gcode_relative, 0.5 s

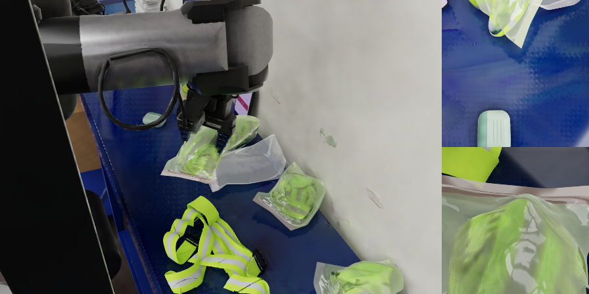R 300 -53 130, -23 -11 -97, -68 73 8, 63. L 240 241 176, 47 -51 -72, -74 -67 0, 101. Camera 37 -740 789, 31 68 -66, 91 -41 0

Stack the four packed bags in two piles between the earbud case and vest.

T1 G91 G1 X-67.1 Y17.1 Z5.3 A-6.8 B1.3 C50.3 S22.3
